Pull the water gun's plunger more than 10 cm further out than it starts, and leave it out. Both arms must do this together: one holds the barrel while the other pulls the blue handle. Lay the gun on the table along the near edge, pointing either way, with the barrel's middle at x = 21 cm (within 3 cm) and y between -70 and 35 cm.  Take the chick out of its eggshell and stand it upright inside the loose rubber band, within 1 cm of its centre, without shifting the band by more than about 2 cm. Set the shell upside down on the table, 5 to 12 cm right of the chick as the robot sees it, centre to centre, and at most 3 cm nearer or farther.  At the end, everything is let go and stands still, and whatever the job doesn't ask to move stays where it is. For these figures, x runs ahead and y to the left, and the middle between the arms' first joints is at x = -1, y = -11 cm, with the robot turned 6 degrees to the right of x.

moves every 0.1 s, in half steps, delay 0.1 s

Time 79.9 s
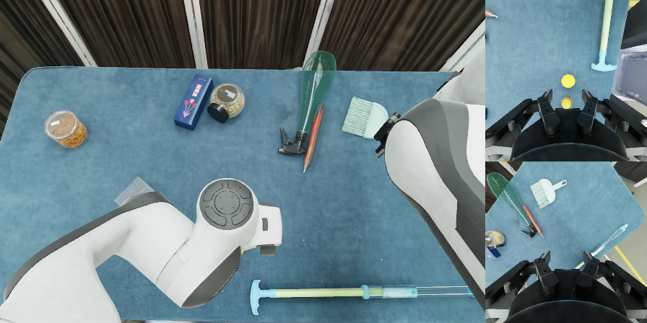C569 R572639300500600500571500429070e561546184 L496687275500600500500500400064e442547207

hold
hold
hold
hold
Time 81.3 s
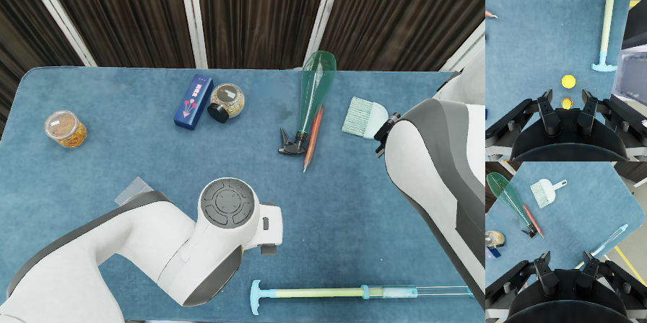C569 R572639300500600500571500429070e561546184 L497687276500600500500500400064e442547207

done
